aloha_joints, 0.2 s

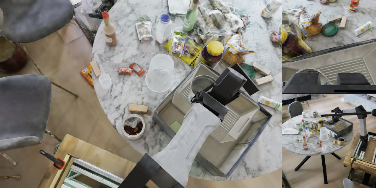R joints -18 106 79 -19 4 15, 453 -149 111, 64 -29 -71, -53 -84 -13, 5. Camera 143 -5 749, 32 14 -94, 39 -92 0
[-0.315, 1.842, 1.373, -0.324, 0.077, 0.266, 0.06]

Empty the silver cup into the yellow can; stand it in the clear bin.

[-0.314, 1.830, 1.335, -0.296, 0.075, 0.269, 0.00]
